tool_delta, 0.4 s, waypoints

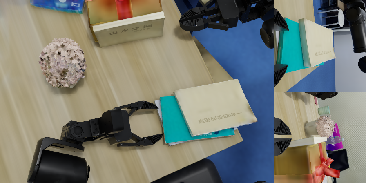R 131 806 357, -96 14 -22, -20 13 97, 5. L 57 843 85, 90 42 16, 18 -2 -98, 67. Camera 901, 0 98 20, 100 0 0

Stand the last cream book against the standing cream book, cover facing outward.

R481459439506500543539 L476491494493499507499
